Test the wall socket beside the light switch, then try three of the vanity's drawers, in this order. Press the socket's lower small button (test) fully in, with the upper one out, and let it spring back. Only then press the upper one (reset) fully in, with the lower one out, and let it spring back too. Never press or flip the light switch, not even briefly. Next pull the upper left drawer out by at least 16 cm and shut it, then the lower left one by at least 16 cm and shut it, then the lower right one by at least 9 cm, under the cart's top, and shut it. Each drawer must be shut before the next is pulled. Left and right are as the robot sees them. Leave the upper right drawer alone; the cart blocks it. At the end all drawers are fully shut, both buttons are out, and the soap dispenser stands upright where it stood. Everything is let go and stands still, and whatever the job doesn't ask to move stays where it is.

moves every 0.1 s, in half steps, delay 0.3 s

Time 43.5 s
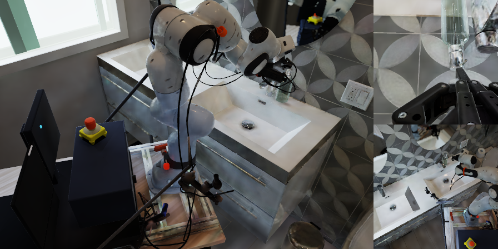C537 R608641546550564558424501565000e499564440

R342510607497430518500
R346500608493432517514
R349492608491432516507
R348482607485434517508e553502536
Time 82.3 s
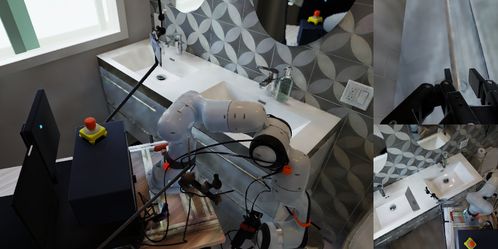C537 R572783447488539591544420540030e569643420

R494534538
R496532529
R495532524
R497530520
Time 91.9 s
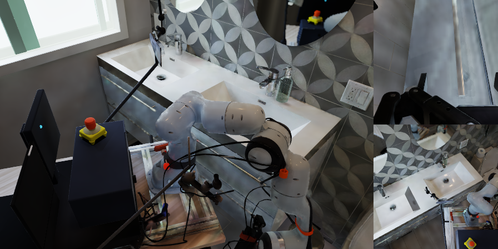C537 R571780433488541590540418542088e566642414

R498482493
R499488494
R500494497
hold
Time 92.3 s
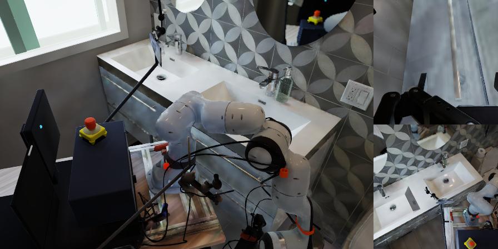C537 R570777433486538591541419541088e565641414

hold
hold
hold
hold
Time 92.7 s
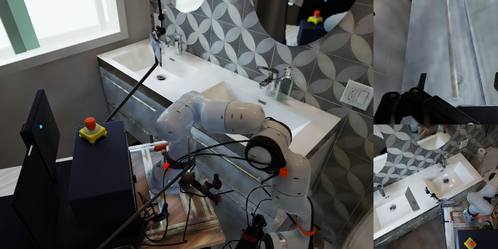C537 R570777432486538591542419540088e565640413

hold
hold
hold
hold
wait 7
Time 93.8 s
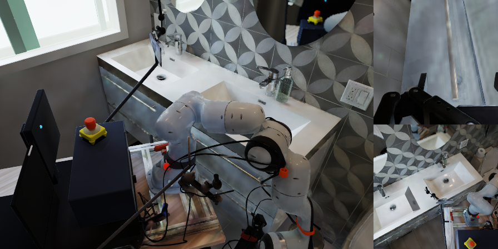C537 R570777433486538592542419540088e565640413

done
